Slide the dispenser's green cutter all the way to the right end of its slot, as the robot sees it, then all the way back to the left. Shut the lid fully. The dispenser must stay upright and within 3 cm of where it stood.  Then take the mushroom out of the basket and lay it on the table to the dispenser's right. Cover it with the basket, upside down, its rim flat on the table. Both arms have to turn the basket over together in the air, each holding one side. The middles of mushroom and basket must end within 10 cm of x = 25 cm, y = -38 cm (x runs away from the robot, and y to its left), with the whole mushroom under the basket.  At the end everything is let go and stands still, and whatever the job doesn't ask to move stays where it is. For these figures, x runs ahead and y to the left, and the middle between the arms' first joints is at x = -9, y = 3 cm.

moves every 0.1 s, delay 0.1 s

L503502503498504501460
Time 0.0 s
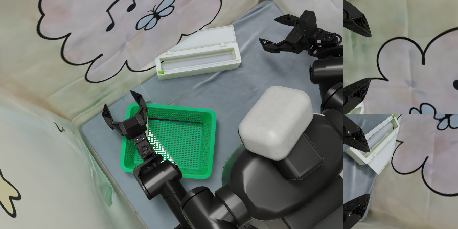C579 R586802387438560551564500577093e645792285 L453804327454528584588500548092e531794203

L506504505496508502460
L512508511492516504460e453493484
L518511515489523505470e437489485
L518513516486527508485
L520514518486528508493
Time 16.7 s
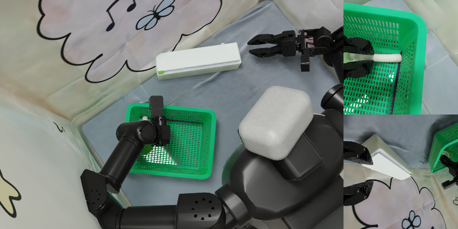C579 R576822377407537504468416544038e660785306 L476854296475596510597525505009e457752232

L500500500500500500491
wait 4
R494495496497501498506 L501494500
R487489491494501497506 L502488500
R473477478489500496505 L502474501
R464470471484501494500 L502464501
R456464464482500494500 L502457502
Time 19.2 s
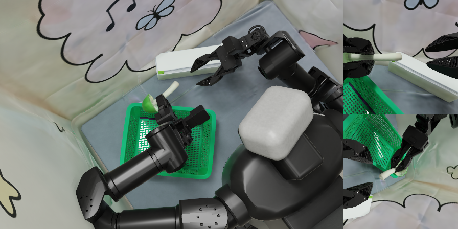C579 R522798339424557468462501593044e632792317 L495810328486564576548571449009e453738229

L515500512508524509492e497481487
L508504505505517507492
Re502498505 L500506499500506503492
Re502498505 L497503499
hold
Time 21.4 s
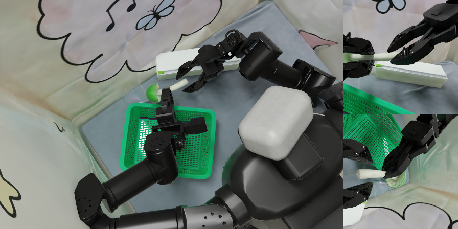C579 R509806334432564464454501589044e623790325 L500809333502555583525581446008e451731225

R497503499e501498504
Re502498504
hold
hold
hold
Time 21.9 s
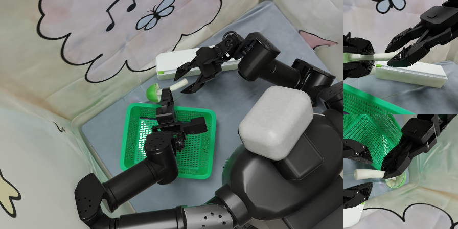C579 R508808334432564464454501589044e623790326 L500809333502555583525581446008e451731225

R500500500501500500460
R500500500500500500460
R500500500500500500466
R501500499500500500484
R501500499500500500487
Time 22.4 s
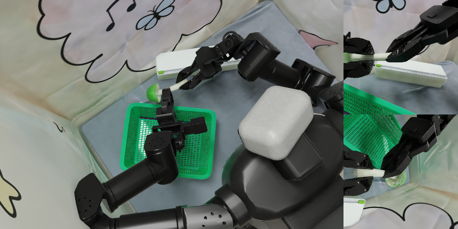C579 R508807334432564465454501589013e623790326 L500809333503555583525580446008e451731225

R500500499500500500487
R500500499500500500487
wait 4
L499500500500500501532
L499500500500500501532
L500500500500500500525
R500500502 L502501499500500499509
R500500502 L502501499
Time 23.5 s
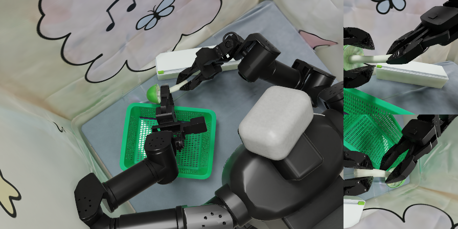C579 R508808333432564464454501589013e623790325 L499808333502555584524581447038e451731225

R500499502
R500499502
R500499502
L500500499
L500499499
L501493491
L500489482
R507501504500503500490 L496484476502498495500
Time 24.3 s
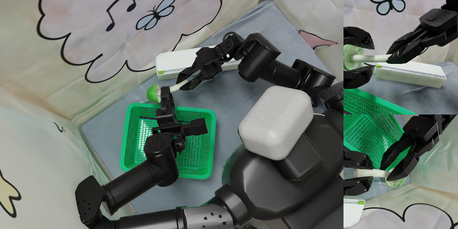C579 R508807334432564465454501589013e624790324 L500807331502554584525581447039e452730220

R514503507500506501490 L494480473503495489500
R530506513500512503490 L488480479506490478500
R543508518500516504490 L484480487510487469500
R553511521499519505490 L475482491511483467500
R556512522499521505490 L474483492511482465500
